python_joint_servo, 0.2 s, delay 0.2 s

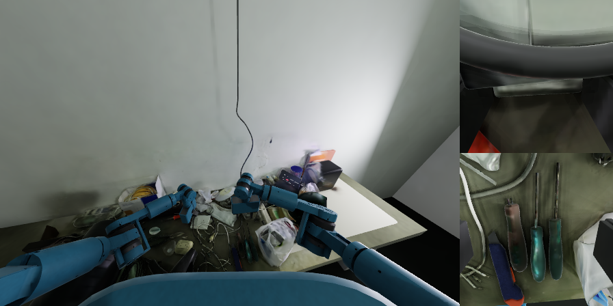R joints 154 -103 17 61 55 -95 -118, 486 -64 173, 3 1 -100, 10 -100 0, 72. L joints -127 -89 145 -50 -31 76 59, 569 286 16, -1 1 -100, -99 14 1, 51. Torso joints 417. Base. Camera 54 -2 867, 85 1 -53, 0 -100 -3
right.servo_j([2.683, -1.794, 0.297, 1.066, 0.959, -1.656, -2.051])
right.gripper.move(0.072)
left.servo_j([-2.225, -1.551, 2.524, -0.874, -0.547, 1.332, 1.022])
left.gripper.move(0.051)
torso.move(0.417)
base.move(0.000, 0.000, 0.000)

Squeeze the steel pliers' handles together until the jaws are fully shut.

left.servo_j([-2.237, -1.517, 2.525, -0.999, -0.566, 1.430, 0.987])
left.gripper.move(0.050)
